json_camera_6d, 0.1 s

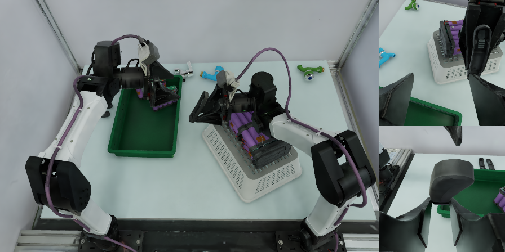R 28 -35 857, -100 10 1, -7 -83 55, 25. L -50 -119 836, 96 -9 27, 23 79 -56, 79. Camera 963, -6 -54 -84
{"right": {"position": [0.028, -0.035, 0.857], "rotation": [-0.062, -0.548, -0.834, -0.073, -0.831, 0.552], "gripper": 0.025}, "left": {"position": [-0.050, -0.119, 0.836], "rotation": [0.162, -0.600, -0.783, 0.231, 0.795, -0.561], "gripper": 0.079}}

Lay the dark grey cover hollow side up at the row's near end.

{"right": {"position": [0.028, -0.035, 0.857], "rotation": [-0.062, -0.549, -0.834, -0.073, -0.831, 0.552], "gripper": 0.000}, "left": {"position": [-0.024, -0.096, 0.797], "rotation": [0.199, -0.681, -0.705, 0.221, 0.732, -0.644], "gripper": 0.080}}
